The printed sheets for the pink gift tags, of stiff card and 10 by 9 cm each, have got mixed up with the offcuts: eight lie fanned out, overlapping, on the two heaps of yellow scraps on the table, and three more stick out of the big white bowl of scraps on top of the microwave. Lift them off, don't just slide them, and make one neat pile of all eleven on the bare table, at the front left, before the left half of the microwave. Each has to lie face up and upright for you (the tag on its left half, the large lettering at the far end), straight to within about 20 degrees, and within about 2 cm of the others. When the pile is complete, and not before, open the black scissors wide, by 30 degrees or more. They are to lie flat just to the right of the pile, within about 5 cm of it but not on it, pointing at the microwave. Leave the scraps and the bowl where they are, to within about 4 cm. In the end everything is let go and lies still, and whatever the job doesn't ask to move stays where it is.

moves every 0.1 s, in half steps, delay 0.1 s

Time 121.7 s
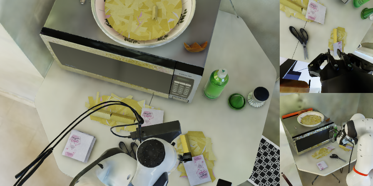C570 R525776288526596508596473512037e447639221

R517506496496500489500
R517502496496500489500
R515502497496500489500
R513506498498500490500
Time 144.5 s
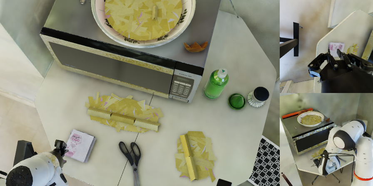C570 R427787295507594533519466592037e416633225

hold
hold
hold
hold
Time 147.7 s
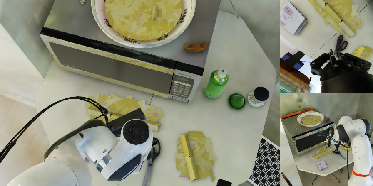C570 R494787296500600501590500543018e436642232

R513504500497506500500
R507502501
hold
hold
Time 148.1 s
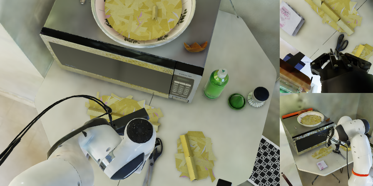C570 R496788296500600500592500540018e437643233

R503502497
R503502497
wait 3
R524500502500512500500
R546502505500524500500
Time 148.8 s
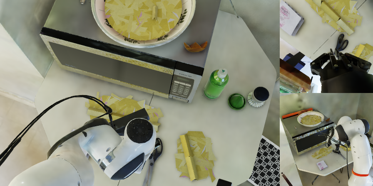C570 R496788296500600500592500538018e437643234

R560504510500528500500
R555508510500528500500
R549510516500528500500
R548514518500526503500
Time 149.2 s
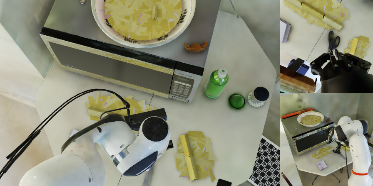C570 R508789298501600500598499519018e440648237

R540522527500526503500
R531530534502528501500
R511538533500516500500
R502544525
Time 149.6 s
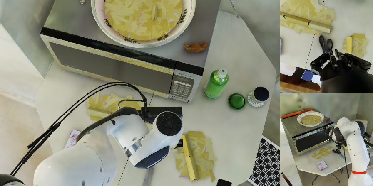C570 R515794303500600500600500501018e444655243

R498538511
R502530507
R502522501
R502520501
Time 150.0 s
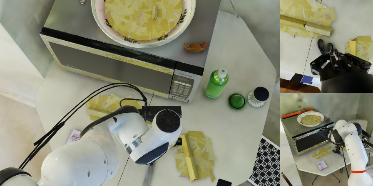C570 R515801305500600499600500500018e445661246

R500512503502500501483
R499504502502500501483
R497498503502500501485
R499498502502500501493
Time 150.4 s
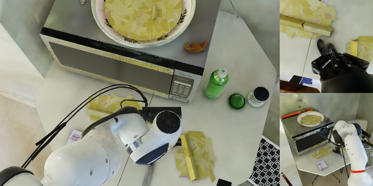C570 R515804305500600499600500500007e446662247

R499498502502500501494
R499498502502500501494
hold
hold
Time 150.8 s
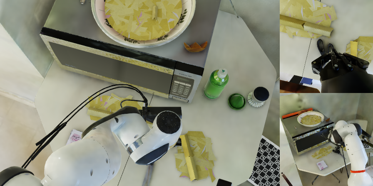C570 R515803305500600500600500500007e446662247

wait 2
R498488499
R498476499
R498452499
R503436497
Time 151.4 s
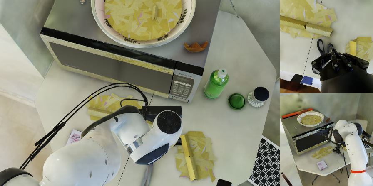C570 R515800305499600500600501500007e446660246

R500458497
R500488497
R501512496
R503506500
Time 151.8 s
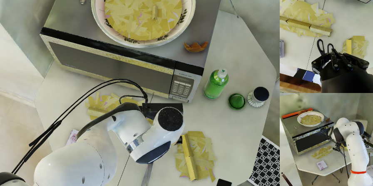C570 R515793305499600500600501500007e444656243

R503498503
hold
hold
hold
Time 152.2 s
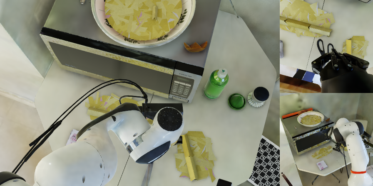C570 R515793305499600500600501500007e444656243

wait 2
R493496496500484500494
R485492493500468500494
R478490489500464500494
R479490490503464500494
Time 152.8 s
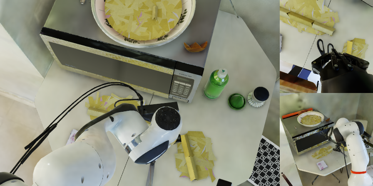C570 R513793304500600499599500515007e443655243

R479494490503462500494
R479496490502464501494
R479496487500464500494
R479496490500462500494
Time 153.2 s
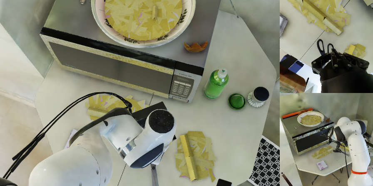C570 R509792302500600499591500541007e443651240

R478496489503462500494
R478496489502464501494
R478496489502464501494
R479498490500464500494
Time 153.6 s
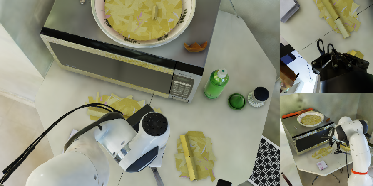C570 R505791300500600499577501564007e443649237

R478498492503462500494
R478498489503462500494
R478496489502464501494
R479496490500464500494
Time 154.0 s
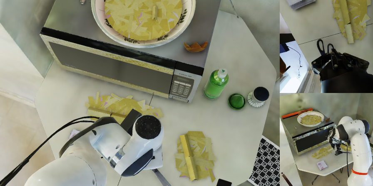C570 R501791298500600499556501583007e442646235

R479496490500462500494
R478498489503462500494
R479498487502464501494
R479498490502464501494
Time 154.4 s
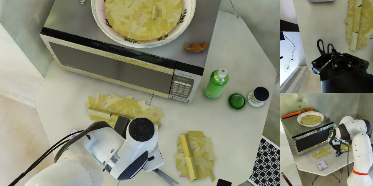C570 R497791296500600499531501595007e442644233

R478498492500462500494
R478496492503462500494
R478496489503464500494
R481496489502464501494
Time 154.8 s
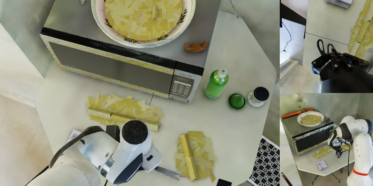C570 R493791295500600499504501600007e442643230

R478498489500462500494
R478498492502462501494
R478498489503462500494
R481498489503464500494
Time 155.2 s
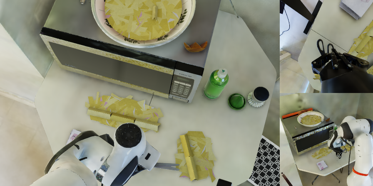C570 R489791293500600499477501597007e442641228

R478498489500464500494
R477498490500462500494
R479498490502462501494
R481498489503464500494
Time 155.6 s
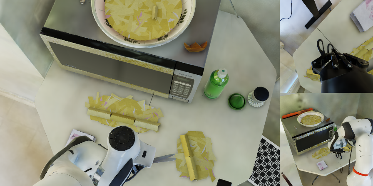C570 R484791291500600499451501587007e442640226

R479498490502462501494
R478498492500462500494
R479498490500464500494
R479498487501464498494
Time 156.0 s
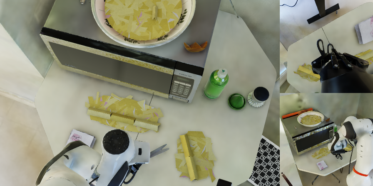C570 R480791289500600499429501571007e442638224

R478498489503462500494
R478498489502462501494
R481498492502464501494
R479498490502464501494
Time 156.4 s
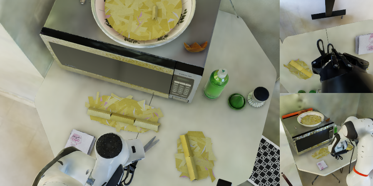C570 R476791287500600499413501549007e441637222

R478500489503462500494
R479500487501462498494
R479500490500462500494
R478498492500464500494
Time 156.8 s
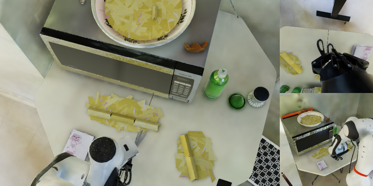C570 R472792285500600499403501523007e441636221

R481498492502464501494
R481500489502462501494
R479502490502462501494
R479500490501462498494
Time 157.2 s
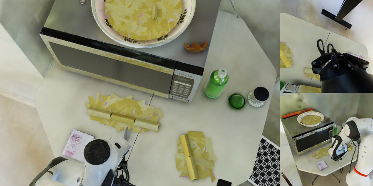C570 R468792283500600499400500495007e441636219

R478500489501464498494
R478500489502464501494
R470514485502476501494
R459524480503490500494
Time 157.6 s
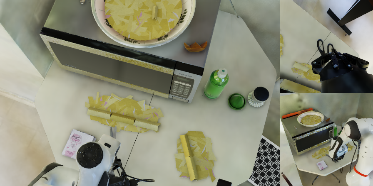C570 R464793281500600499405500470007e441635219

R466540487
R489544498
R510536503
R505526504
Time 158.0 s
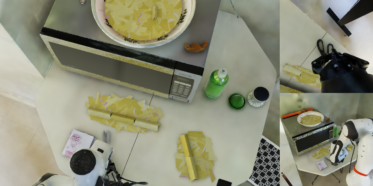C570 R459801278500600500405500468007e442638223

R496510502
R497506503
R500504503500500500514
R500504500500500500511
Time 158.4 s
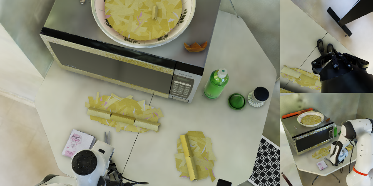C570 R459803279500600500405500468007e443640226

R500502500500500500511
hold
hold
hold
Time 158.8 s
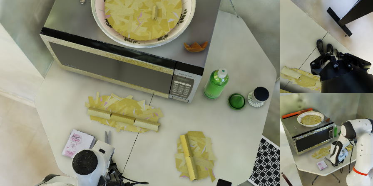C570 R459803279500600500405500468018e443640226

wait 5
R500498500
R500496500
R500482500
R500468500
R508450515502504491518
R517442533504508480518
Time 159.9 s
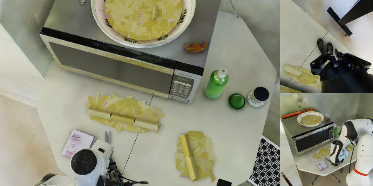C570 R460799280501600501405502468019e442638224

R513462537504506480516
R510486525502502489507
R517502514501502496500
R517500514501502496500
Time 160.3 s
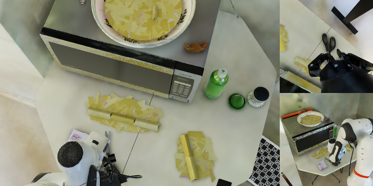C570 R462793286512599503405512472036e434635223

R505496515501502496500
R505496512500502494500
R511496512501502493500
R508498512
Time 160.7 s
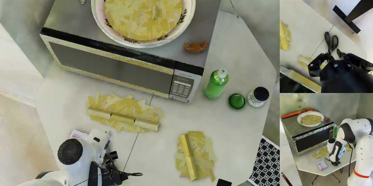C570 R464792288515599504405515473036e434636224

R502500507
hold
hold
hold
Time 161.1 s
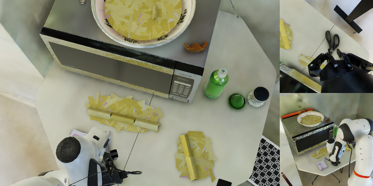C570 R464792289516599504405517473036e433636225

hold
R509506484500498500500
R515514468500496500500
R515524461501494498500
R513530466501492498500
R505528485
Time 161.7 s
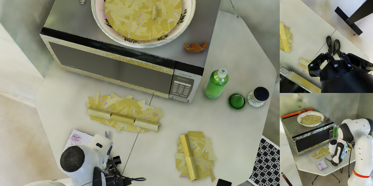C570 R467796283517598505406517470036e434637226

R500526497
R499518504
R500514503
R502510501
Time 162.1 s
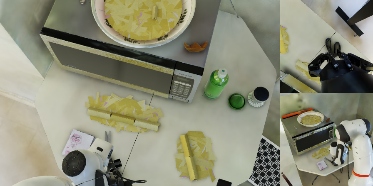C570 R467800282517598505407518469036e434640231

R502508501
R499510502
R500510500
R496510499500500503500
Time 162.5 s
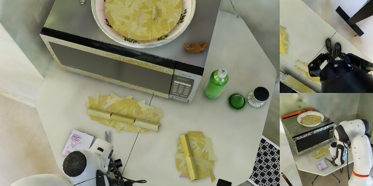C570 R467801282517598505407518469036e435641232

R494510498499500504500
R490512497498512506510
R486512498498522506510
R483514498496524505516
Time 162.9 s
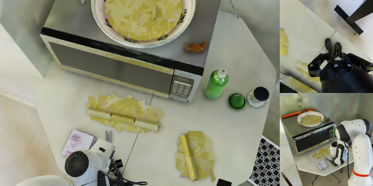C570 R467802283515599505405516475042e436641231

R487512500496524505507
R484514500498522506513
R487514500497522503507
R484516500499522504514
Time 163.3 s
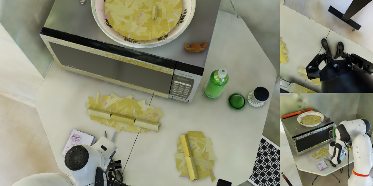C570 R465802284513599502401513491056e436641232

R483516501497520503510
R486516501497520503513
R486516501499520502507
R489514498499512502506
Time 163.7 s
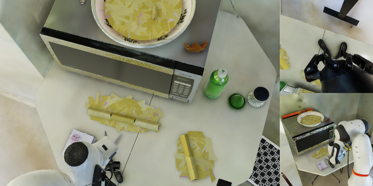C570 R463803285512599500401512506072e435642233

R494510498
R495502496
R497494495499498502500
R497476495
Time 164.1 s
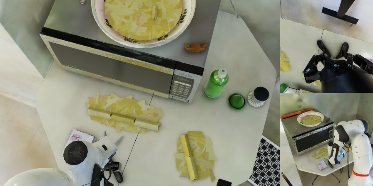C570 R463804285512599499401512509075e434642233

R498458496
R502424520498500499514
R502404541498500499514
R502392557499500502512
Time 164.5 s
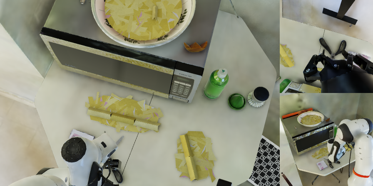C570 R463793287512599499401512509081e433637226

R501394551
R501442527
R498484506
R497512495
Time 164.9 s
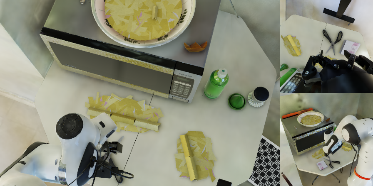C570 R464776296512599499401512509089e429631216

R500506500
R503496500
hold
hold
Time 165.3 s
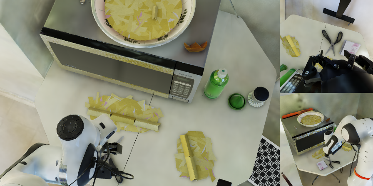C570 R464777296511599499401511509089e429631217

hold
hold
hold
hold
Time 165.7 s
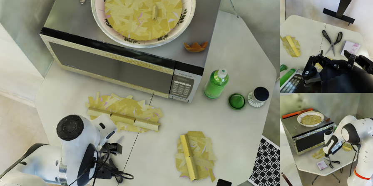C570 R464777295511599499401511509089e429631217

hold
hold
hold
hold
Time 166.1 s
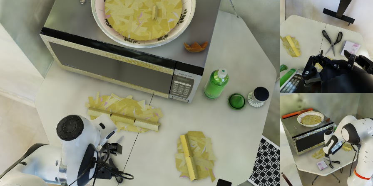C570 R464777295511599499401511509089e429631217

hold
hold
hold
hold
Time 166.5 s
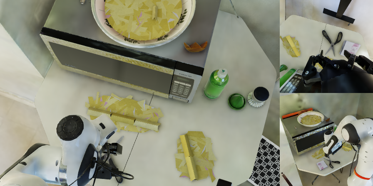C570 R464777295511599499401511509089e429631217

done
